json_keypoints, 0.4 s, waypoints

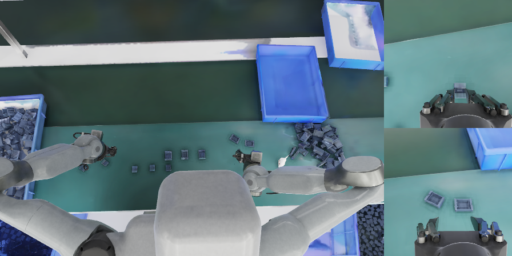R 430 -285 49, 64 -7 -77, -11 -99 0, 65. L 453 338 48, 34 -6 -94, -17 -99 0, 23. Camera -16 -14 1302, 41 -2 -91, -3 -100 0
{"right": {"points": [353.4, -276.6, 141.4, 434.4, -242.6, 49.1, 425.1, -327.5, 49.2]}, "left": {"points": [412.0, 344.6, 160.5, 449.2, 316.8, 47.8, 456.4, 359.1, 47.9]}}

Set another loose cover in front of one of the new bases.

{"right": {"points": [366.4, -299.8, 142.9, 448.9, -266.7, 51.3, 437.9, -352.8, 51.4]}, "left": {"points": [375.0, 194.1, 163.5, 414.8, 179.3, 50.8, 416.9, 199.2, 50.7]}}
